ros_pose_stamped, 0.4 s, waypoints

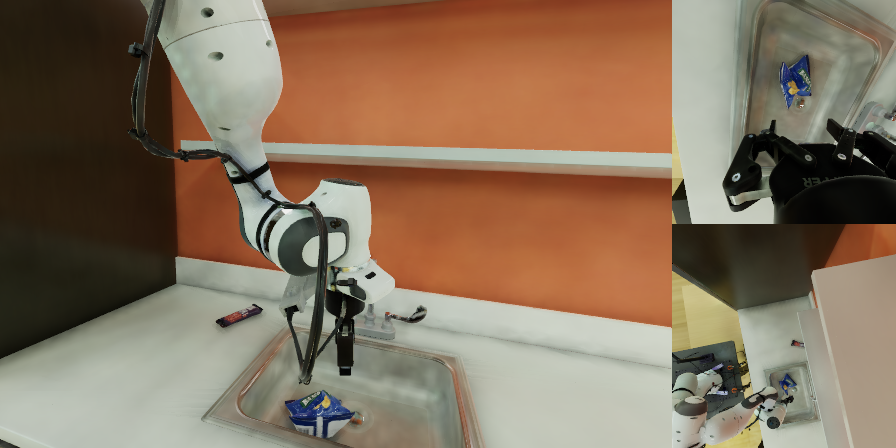R 525 -213 204, 18 -2 -98, 95 27 17, 88. Camera 23 -325 549, 95 27 -16, 28 -96 5
pose: {position: {x: 0.5252, y: -0.2133, z: 0.2041}, orientation: {x: 0.600, y: 0.795, z: 0.049, w: 0.078}}
gripper: {position: 0.0878}

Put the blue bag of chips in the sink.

pose: {position: {x: 0.5269, y: -0.2104, z: 0.2024}, orientation: {x: 0.607, y: 0.790, z: 0.046, w: 0.072}}
